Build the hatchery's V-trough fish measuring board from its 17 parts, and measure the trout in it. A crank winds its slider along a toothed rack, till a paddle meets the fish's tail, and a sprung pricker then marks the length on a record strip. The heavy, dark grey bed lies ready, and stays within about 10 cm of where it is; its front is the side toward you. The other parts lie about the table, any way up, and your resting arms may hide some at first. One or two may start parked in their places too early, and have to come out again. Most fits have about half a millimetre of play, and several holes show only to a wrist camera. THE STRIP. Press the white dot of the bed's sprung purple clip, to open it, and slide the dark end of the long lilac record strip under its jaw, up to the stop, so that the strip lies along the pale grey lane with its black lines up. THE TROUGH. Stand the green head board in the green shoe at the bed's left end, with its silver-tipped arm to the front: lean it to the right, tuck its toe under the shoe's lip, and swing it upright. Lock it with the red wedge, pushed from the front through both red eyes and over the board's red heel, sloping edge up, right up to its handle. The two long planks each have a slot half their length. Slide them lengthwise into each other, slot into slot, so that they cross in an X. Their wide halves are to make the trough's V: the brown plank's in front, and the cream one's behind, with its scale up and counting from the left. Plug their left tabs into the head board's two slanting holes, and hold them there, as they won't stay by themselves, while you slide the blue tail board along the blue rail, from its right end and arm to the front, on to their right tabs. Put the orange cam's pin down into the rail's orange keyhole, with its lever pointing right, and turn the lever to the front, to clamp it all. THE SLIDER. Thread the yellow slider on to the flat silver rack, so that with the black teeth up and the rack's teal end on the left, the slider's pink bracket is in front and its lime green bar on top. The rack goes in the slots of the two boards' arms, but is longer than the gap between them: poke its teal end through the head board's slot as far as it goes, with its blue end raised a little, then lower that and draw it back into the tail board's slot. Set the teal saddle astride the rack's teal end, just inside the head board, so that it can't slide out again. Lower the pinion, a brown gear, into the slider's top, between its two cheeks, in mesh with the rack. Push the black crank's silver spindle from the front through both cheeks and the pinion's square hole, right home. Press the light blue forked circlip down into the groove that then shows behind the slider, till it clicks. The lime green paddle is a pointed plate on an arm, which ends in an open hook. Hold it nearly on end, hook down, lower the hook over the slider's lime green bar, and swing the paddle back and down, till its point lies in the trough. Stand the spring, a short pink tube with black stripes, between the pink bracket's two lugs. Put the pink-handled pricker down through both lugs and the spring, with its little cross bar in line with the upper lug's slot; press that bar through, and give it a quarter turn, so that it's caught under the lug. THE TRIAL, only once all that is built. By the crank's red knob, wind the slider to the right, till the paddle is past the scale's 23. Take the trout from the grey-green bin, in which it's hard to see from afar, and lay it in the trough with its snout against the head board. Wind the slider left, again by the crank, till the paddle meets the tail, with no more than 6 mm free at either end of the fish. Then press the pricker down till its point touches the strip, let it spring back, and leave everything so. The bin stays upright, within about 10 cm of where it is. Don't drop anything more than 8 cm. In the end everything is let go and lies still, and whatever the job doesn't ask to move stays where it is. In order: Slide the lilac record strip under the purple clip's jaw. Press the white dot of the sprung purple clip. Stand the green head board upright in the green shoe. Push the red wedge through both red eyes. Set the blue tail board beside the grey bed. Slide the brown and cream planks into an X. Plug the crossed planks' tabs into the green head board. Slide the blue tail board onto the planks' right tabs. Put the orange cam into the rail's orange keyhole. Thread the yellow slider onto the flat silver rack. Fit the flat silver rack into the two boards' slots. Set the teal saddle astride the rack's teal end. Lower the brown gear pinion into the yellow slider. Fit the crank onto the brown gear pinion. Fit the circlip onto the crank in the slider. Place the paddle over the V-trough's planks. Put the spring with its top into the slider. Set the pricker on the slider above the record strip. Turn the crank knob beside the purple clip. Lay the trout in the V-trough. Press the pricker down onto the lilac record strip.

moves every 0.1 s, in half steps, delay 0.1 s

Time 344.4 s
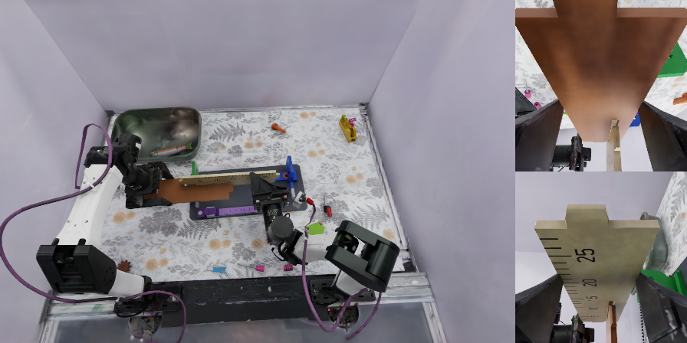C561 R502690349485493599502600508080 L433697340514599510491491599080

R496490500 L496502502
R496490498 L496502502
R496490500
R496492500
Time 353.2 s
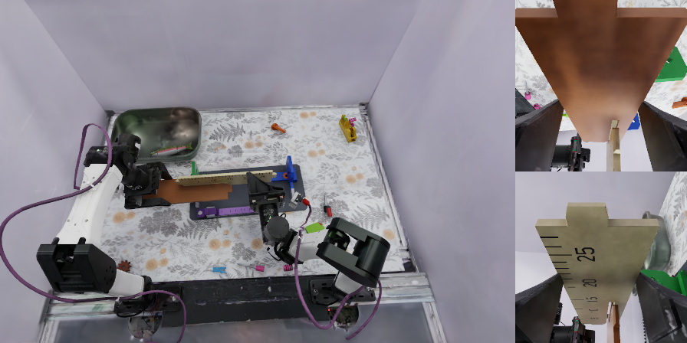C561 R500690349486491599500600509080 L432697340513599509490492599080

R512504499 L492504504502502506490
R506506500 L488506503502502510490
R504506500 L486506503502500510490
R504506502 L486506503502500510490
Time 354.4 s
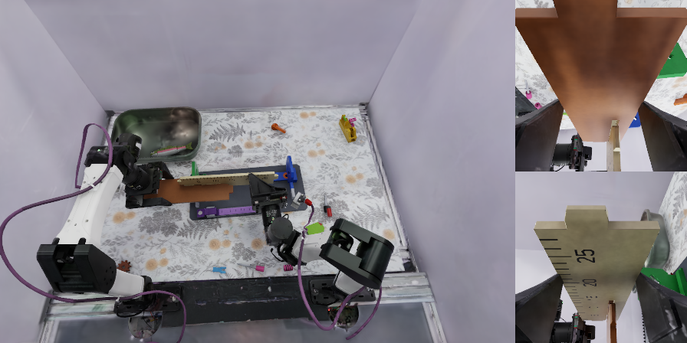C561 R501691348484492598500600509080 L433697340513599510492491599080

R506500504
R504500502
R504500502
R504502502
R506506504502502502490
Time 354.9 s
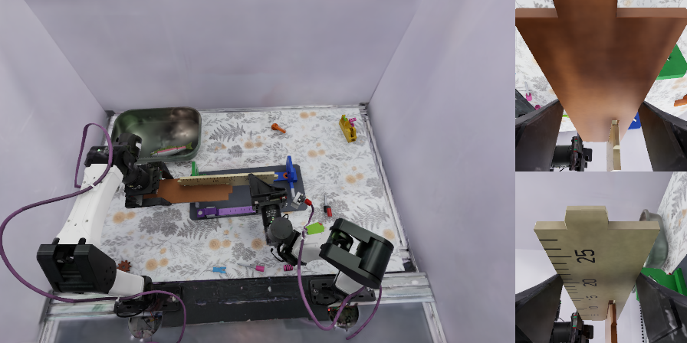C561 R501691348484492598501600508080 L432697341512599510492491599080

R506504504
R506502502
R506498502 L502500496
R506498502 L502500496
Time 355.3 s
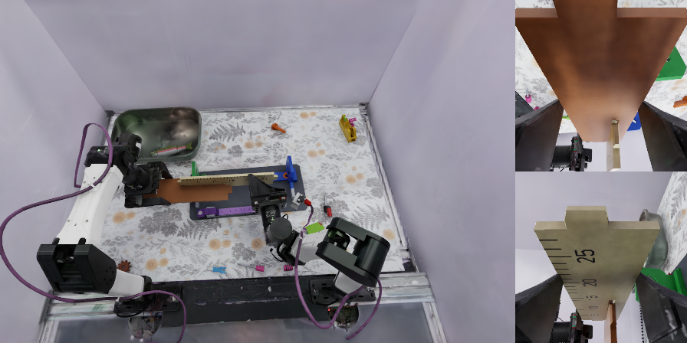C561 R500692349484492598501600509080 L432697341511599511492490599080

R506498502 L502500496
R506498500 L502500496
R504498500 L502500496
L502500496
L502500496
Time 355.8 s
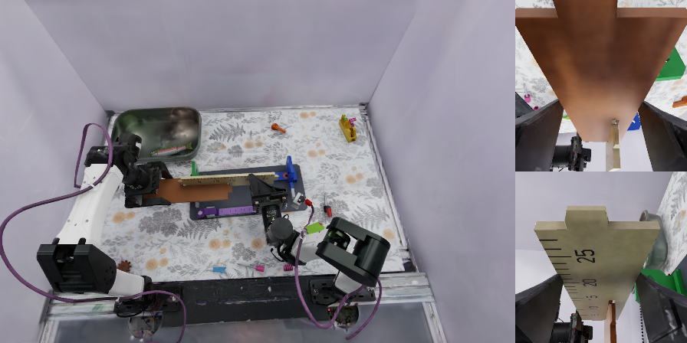C561 R501692349485491598501600509080 L432697341511599511491490599080

L502500496
L502500496
L502500496
L502500496
R498498502 L502500496
R498500504500498504490 L502502496
R496504506 L502502496
R496508508 L502502496
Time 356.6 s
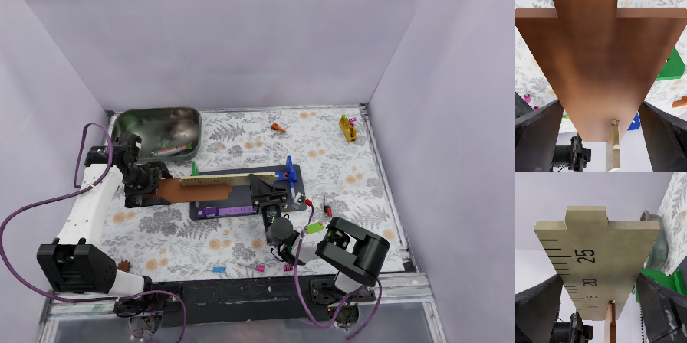C561 R501692349484491598500600509080 L432697341511599511491490599080

R496506506
R496506506
R498502504
R498498504
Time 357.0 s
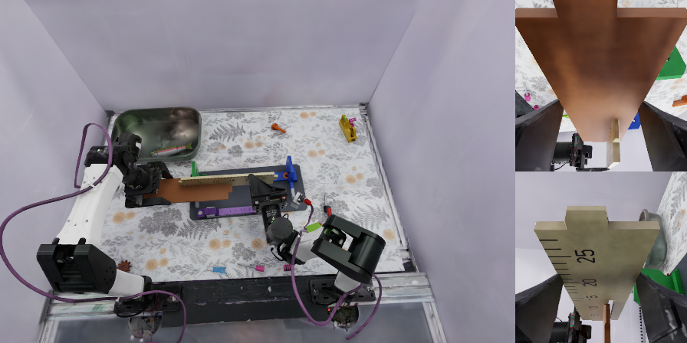C561 R501693349483491598500600509080 L432697341512599511491490599080

R498496502
R498498502
R498496502
R498498502
R498498502
R498496502
R498496502
R498496502
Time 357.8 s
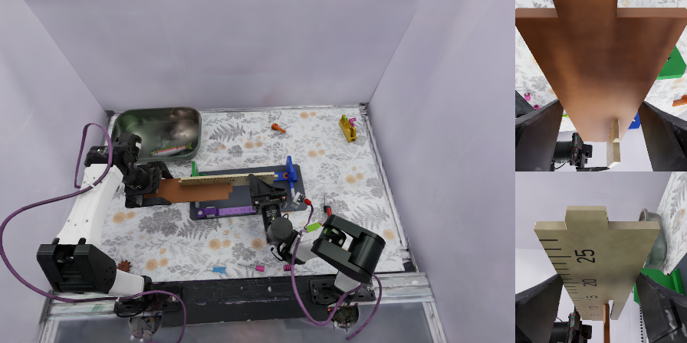C561 R501694349483491598500600509080 L432697341512599511491490599080

R500496502
R500496502
R500496502
R500496502
R502492502
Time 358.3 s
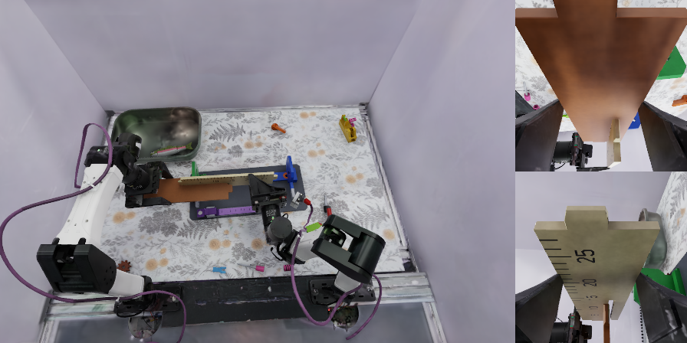C561 R500694350483491598500600509080 L432697341512599511491490599080

R504488500500502498490
R504488500
R504488500
R504488500
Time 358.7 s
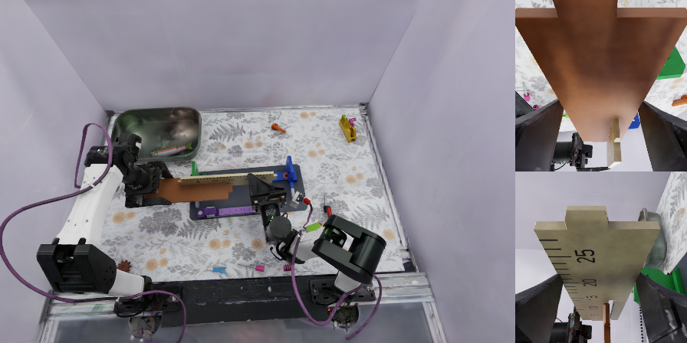C561 R500693350483492598500600508080 L432697341512599511491490599080

R504490500
R504490498
R504490498
R504490498
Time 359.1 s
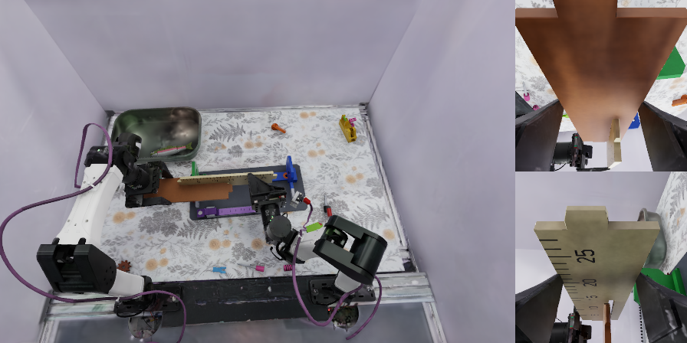C561 R500693350483492598501600508080 L432697341512599511491490599080

R504492498
R504496500
hold
hold
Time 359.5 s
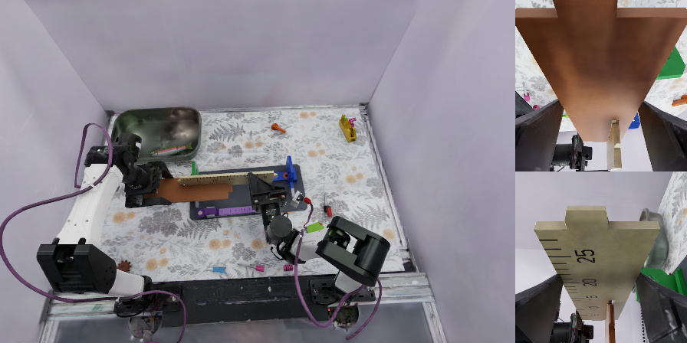C561 R500692350483492598500600508080 L432697341512599511491490599080

hold
R500500500
R496500500
R492500500
R488500499
R482500499
R478500499
R482502499
R486504499
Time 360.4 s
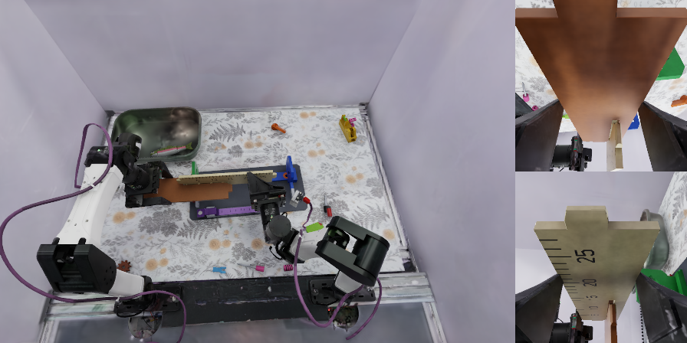C561 R499692350484491598501600509080 L432697341512599511491490599080

R488504499
R488504499
R488504499
R488504499
R490504500
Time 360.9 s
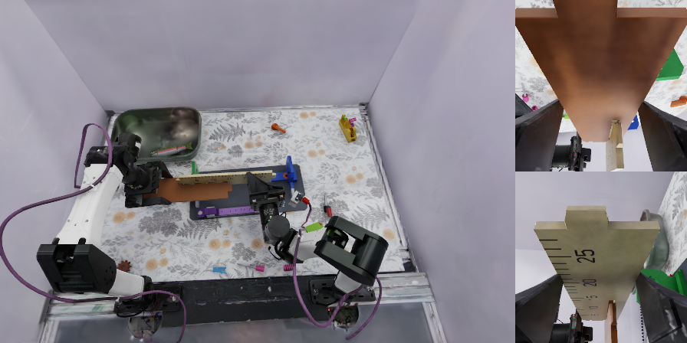C561 R499692350484491598501600509080 L432697341512599511490490599080

R492504500
R494502498 L504498496
R494500498 L504498496
R496500498 L504498496
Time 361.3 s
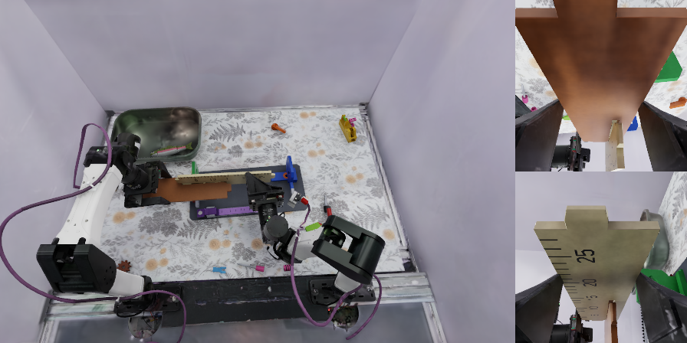C561 R498692350485491599500600509080 L431698341511599511490490599080

L504498496
L504498496
R504500502 L504498496
R510498502 L504498498
R510500502 L504498498
R514500503 L504498498
R520500503 L504498498
R524500503 L504498498
R524500501 L504498498
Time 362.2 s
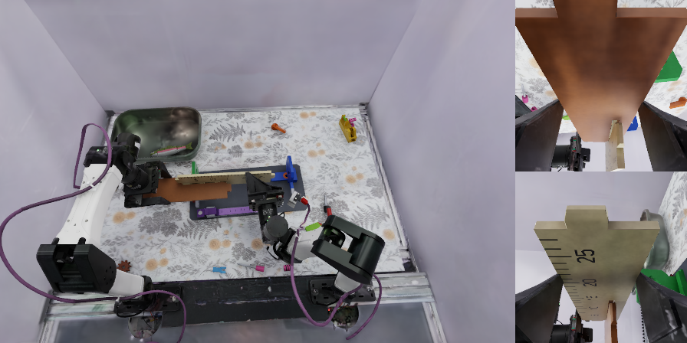C561 R498692350485491598500600509080 L431698341511599511490490599080

R524502499
R524502499
R524502499
R524502499
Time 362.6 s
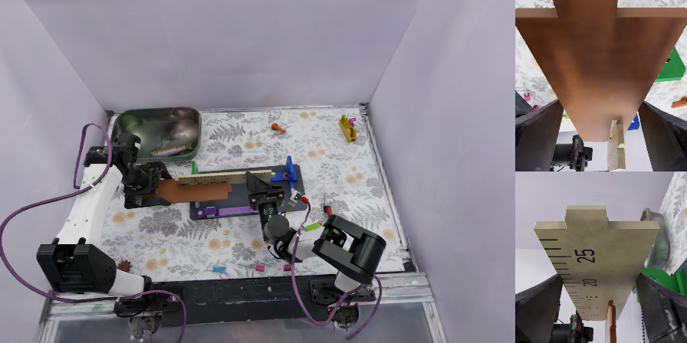C561 R498692350484491598500600509080 L432698341512599510490491599080

R524502499
R522504501 L498498506
R514504503 L496500506
R510506502 L494500508
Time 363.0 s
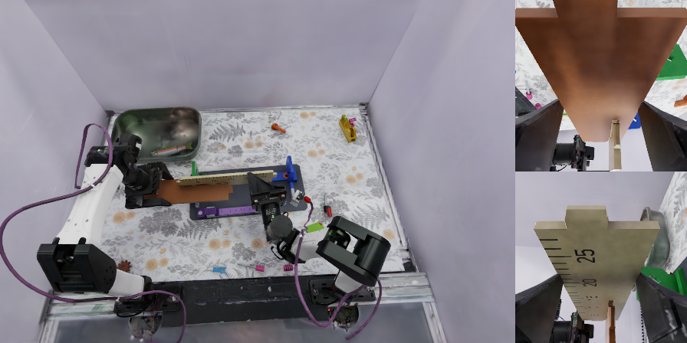C561 R500692350482491598501600509080 L433698340513599509491492599080

R508504502 L494498508
R506504500 L494498508
R506504500 L494498508
R504504500 L494498508
R504504502 L494498508
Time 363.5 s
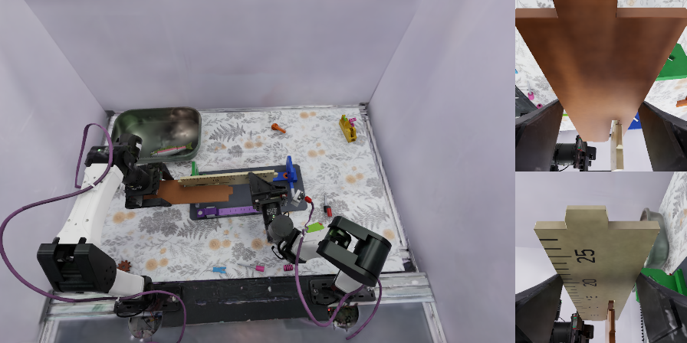C561 R501692350482491598501600509080 L433698340513599509493492599080

L496498508
L498498508
R496500498 L498498508
R492500496 L498498506
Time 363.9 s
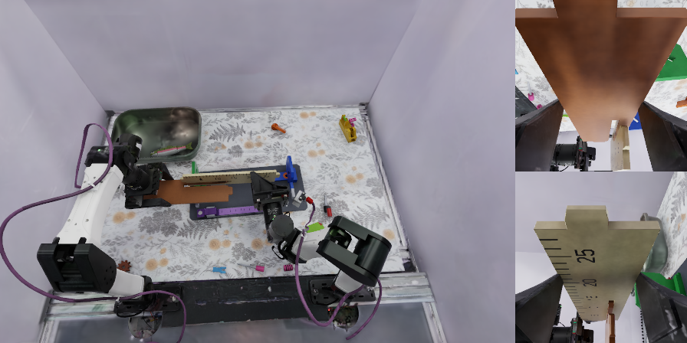C561 R502692351485492599500600509080 L432698340512599509493492599080

R492500496 L498498506
R492500496 L498498504
R492500498 L498498504
R494500498 L498498504
R494500498 L498498504
R494500498
R496500498
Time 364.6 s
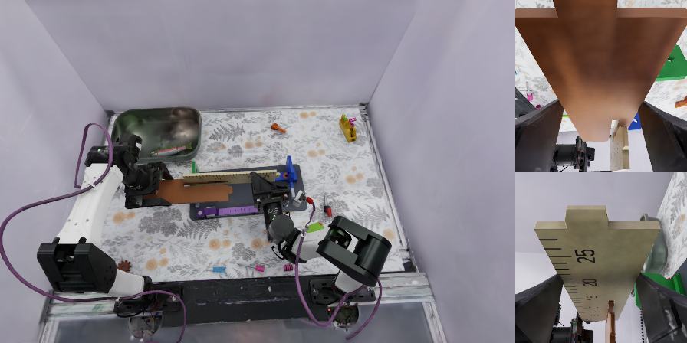C561 R502692351485492599500600509080 L432698340512599509492492599080

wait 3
R496500496
R496500492500502500490
R497500488
R497502484500506500490
R499502486500508500490
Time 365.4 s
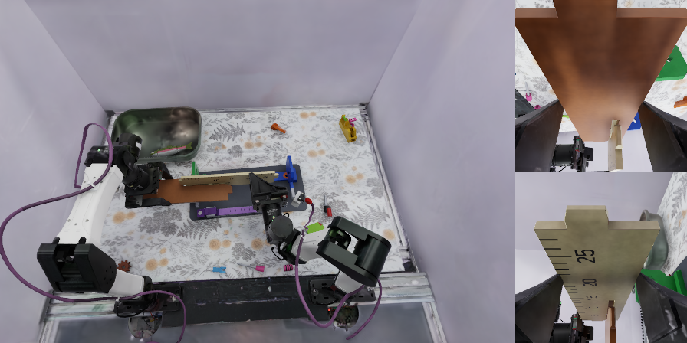C561 R501692349483492598500600509080 L432698340512599510492491599080

R501502486500508500490
R504502492502508500490
R506502498502508500490
R508502500502506500490
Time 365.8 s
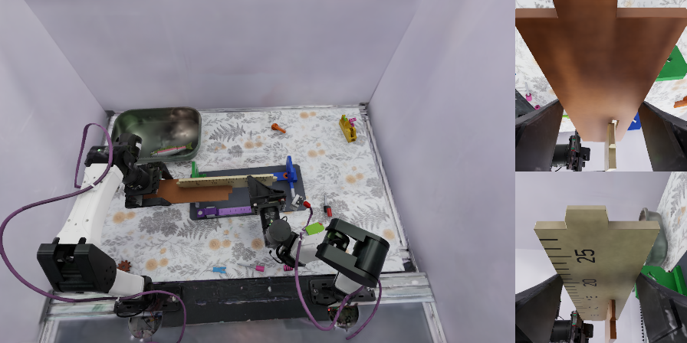C561 R500692347485492598500600508080 L432698340512599510492491599080

R508500500
R506500500
R506500500
R506500500
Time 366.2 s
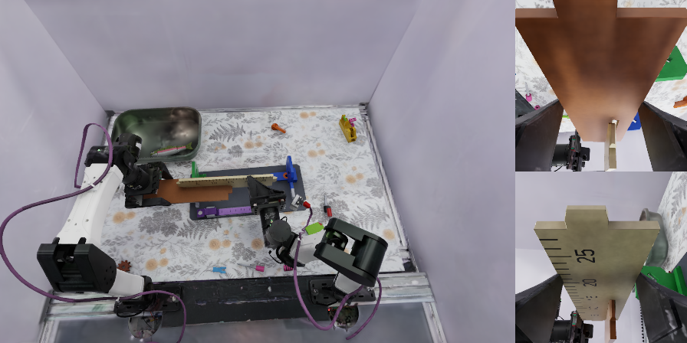C561 R500692347485491598501600509080 L432698340512599510492491599080

R506502500
R504502500
R504502502
hold
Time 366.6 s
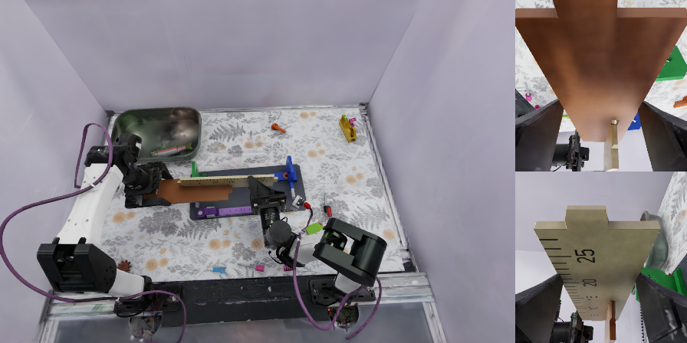C561 R501692347487491599501600509080 L432698340512599510491491599080

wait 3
R498502502
R498500506
R498500508498500500490
R496500508
R490500506
R484500503
R484502503
R480500503
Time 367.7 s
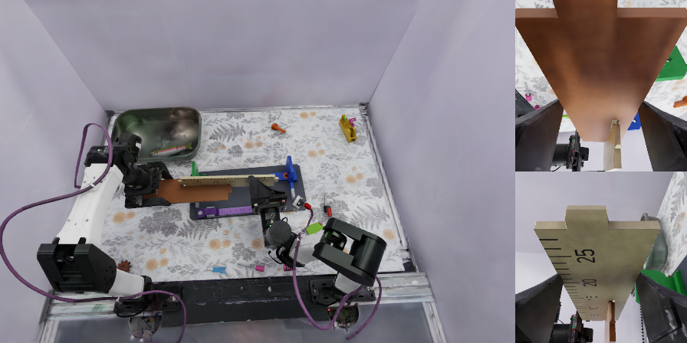C561 R501692347488491599500600509080 L432698340512599510491491599080

R480500503
R476498503
R476498503
R478496503
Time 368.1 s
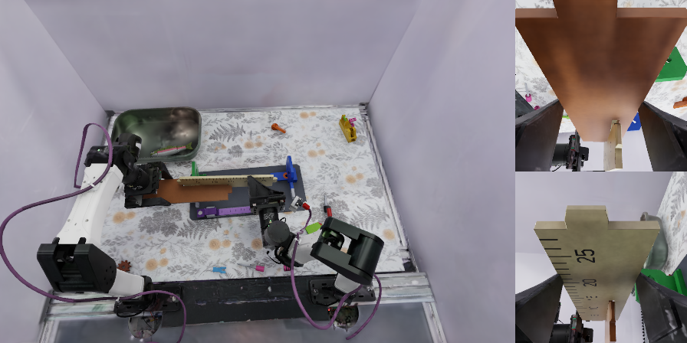C561 R500693347488491599500600509080 L432698340511599510491491599080

R484496503
R486496503
R488496503
R486496503
R488496503
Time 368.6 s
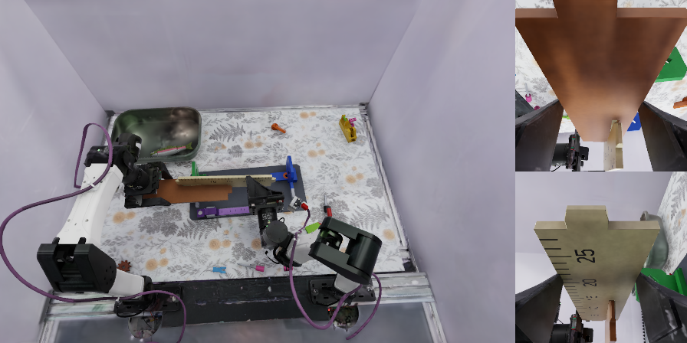C561 R499693347488491599500600509080 L432698340511599510491491599080

R488496503
R494498502
hold
hold
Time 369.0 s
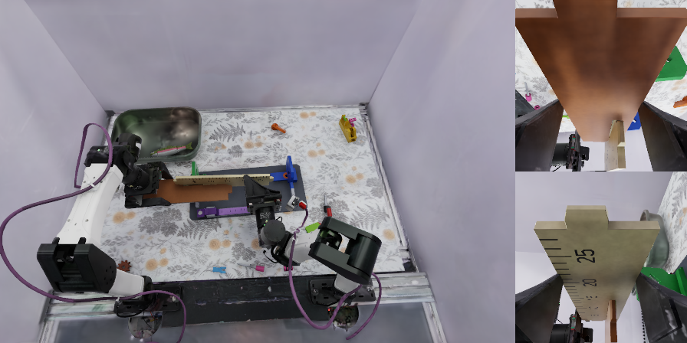C561 R497692348487491599500600509080 L432698340512599510491491599080

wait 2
R498500502500494500490 L504500500
R494500504500490500490 L506498500
R492500506500492500490 L512498501500498498490
R490500506500494498490 L516498503
R472500501 L532500505
R456502498500494498490 L550498506500496500490
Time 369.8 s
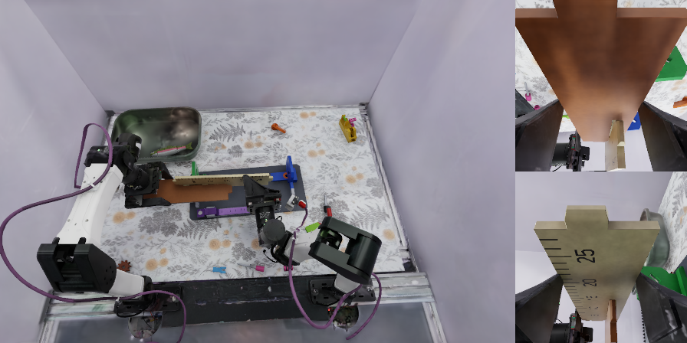C561 R496692348487492599501600509080 L432698340512599510491491599080

R442504495 L564498509
R440504491 L562500509
R435502485500488496490 L564498505
R425500477502480496490 L570500501498504490490
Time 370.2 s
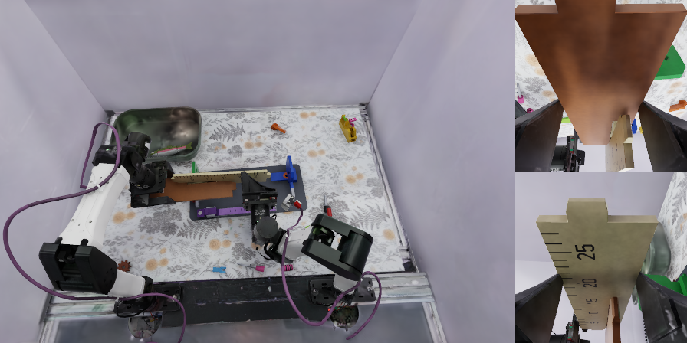C561 R495693351495492600499600508080 L435698341506599511488490599080

R417498470502474494490 L576498501499508486490
R409496468504470494490 L580498504499510482490
R404494464504466494490 L584496504499512480490
R402492461504462492490 L584496504499514478490
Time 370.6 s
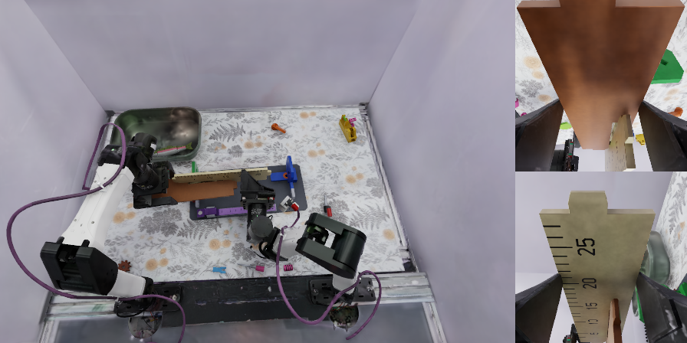C561 R495693352503493600499600507080 L436698341501599511484490598080

R398492457504458492490 L590496506499518476490
R392492457506454492490 L594496506501520476490
R386494455506452492490 L598498506501520474490
R384494455506450492490 L598498506501522474490
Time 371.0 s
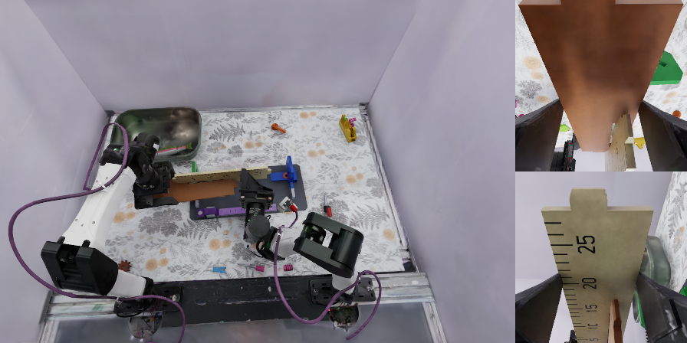C561 R495693353507493600498600507080 L436698341499599510482490598080

R384492451506448492490 L598498506501522472490
R386490449506448490490 L598496506501524470490
R386490449506446490490 L598496506501526468490
R384490449506446490490 L598496508501526468490
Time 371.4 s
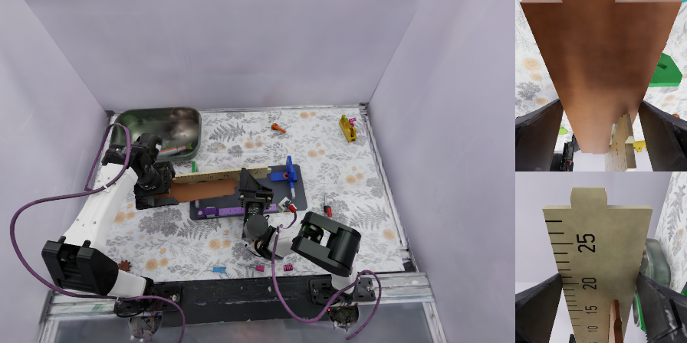C561 R495693353509494599498600506080 L437698341497599510481490598080

R384490449506444492490 L598496508501526468490
R384490449506444492490 L596496508501526468490
R384490449506444492490 L598494508501526468490
R384490449506444492490 L598494508501526468490
R384490449506444492490 L598494508501526468490
R384490449506444492490 L598494508501526468490
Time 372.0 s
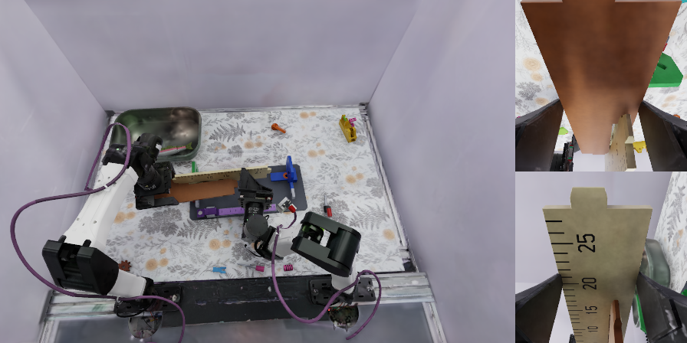C561 R495693353509494599499600506080 L437698341497600509481490598080

R384490449506444492490 L596494508503526468490
R384490449506444492490 L596496508503526468490
R384490449506444492490 L596496508503526468490
R500500500500500500490 L500500500500500500490
hold
R496500498
R492500498 L506500500
R490500498500490500490 L508500500500504492490
R486500499502482500490 L510498502503504486490
R486500499502474498490 L506500502503504482490
R486500499502468498490 L508502500503504478490
R490500498500464496490 L510502500503504482490
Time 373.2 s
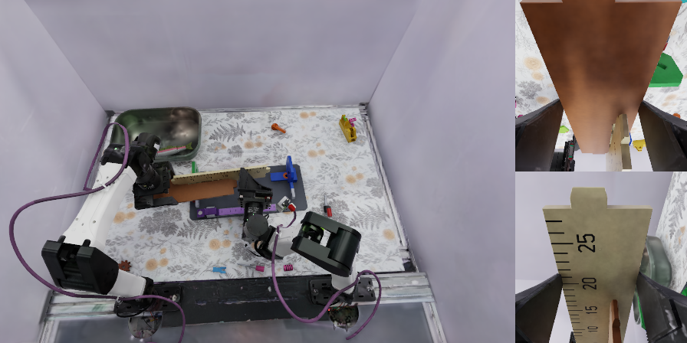C561 R494693354506493600498600507080 L436698341499600509481491598080

R492502494500464496490 L510504502505504486490
R492504492500462496490 L506504506504504492490
R488508489500460496490 L504506504504504496490
R486510489500460496490 L500506504
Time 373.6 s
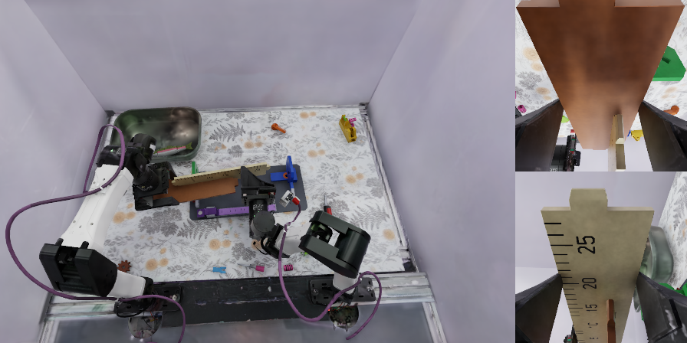C561 R495692355495492600498600508080 L437697340505599510480492598080

R485508487500460496490 L500508504
R485508485498458496490 L500506502
R485508483498458496490 L500504500
R491506486498460496490
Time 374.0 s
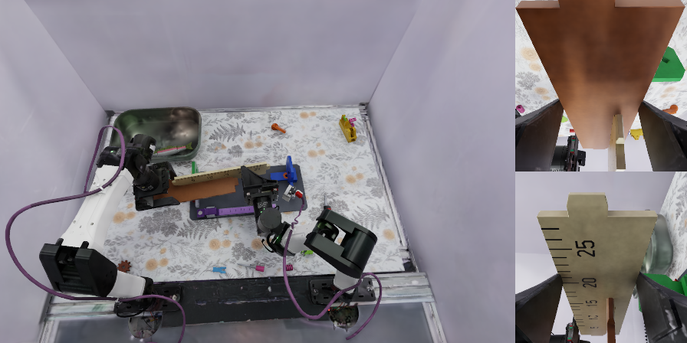C561 R495692356483492598499600508080 L437698341506599510480491597080

R495506488500464496490
R495508486498470498490
R495508484498478500490 L498502496
R495510484498484500490 L498502494
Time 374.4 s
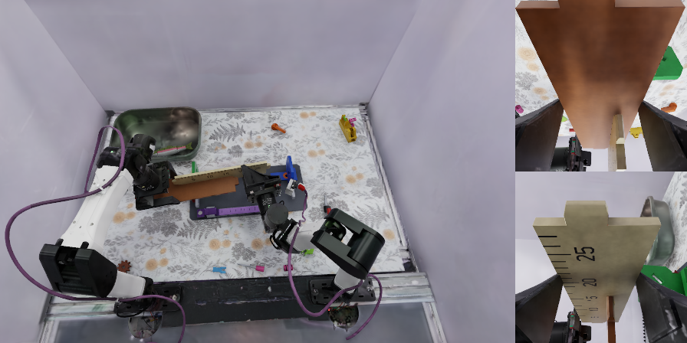C561 R495692356473492596500600508080 L437698341507599512480490597080

R495510484498486500490 L498502494
R497510484498486500490 L500502494
R497508484498486500490 L500502494
R497506486498488500490 L500502496
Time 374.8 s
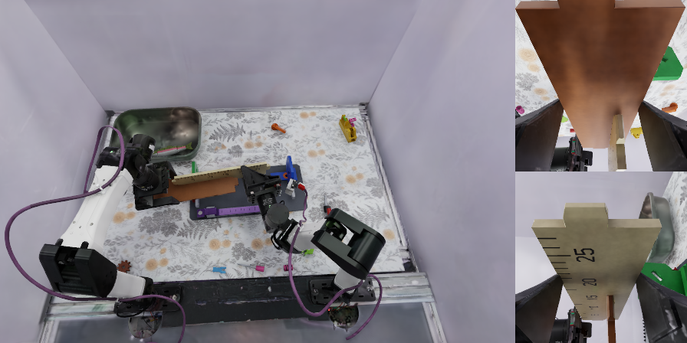C561 R494692356471493595499600507080 L437698341506599511481490598080

R496502490500492498490
R496502496
R496500498
R496500498
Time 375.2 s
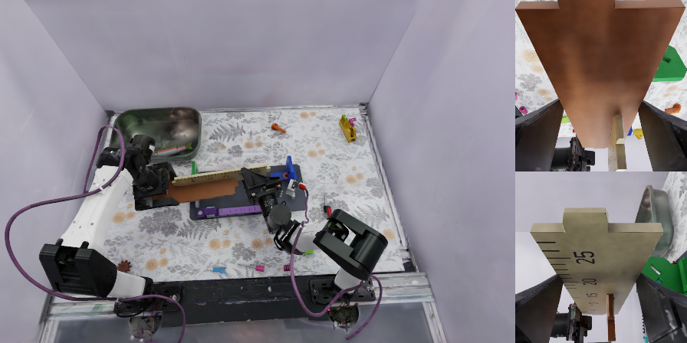C561 R494693355468493594499600507080 L437698341506599511482491598080

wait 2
R494500496500498500490 L502498502
R488500493 L506498502500498498490
R484500493500496498490 L508498502
R482500493 L508498502
R476500491 L510498502
R472500491 L512498503500500496490
R468500491 L514496505
R464500490 L516496505
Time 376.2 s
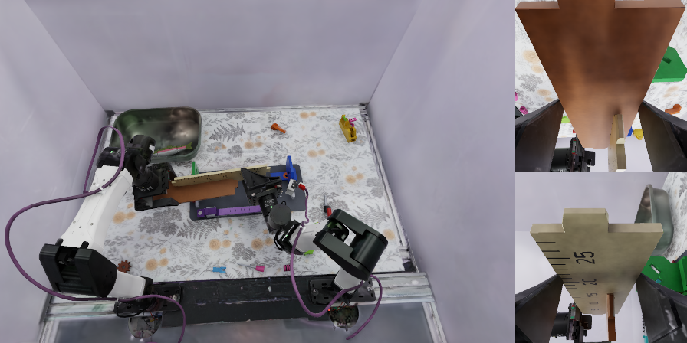C561 R494693355467493594499600507080 L437698340506599510482491598080

R460500490 L518496507
R458498492 L520496509502500494490
R458498494 L522496511504500494490
R458498494502496500490 L524496511504500492490
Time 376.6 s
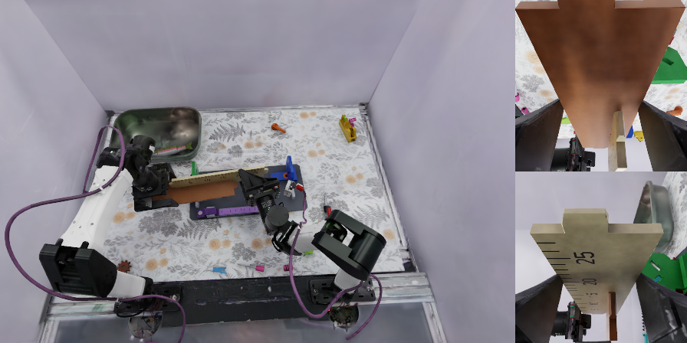C561 R492693354467494594499600506080 L437698340505599509482492598080

R458498494 L525496513504500492490
R460496492502494500490 L527494513504500492490
R464496492 L529494513504500492490
R470496495 L530496511504500490490
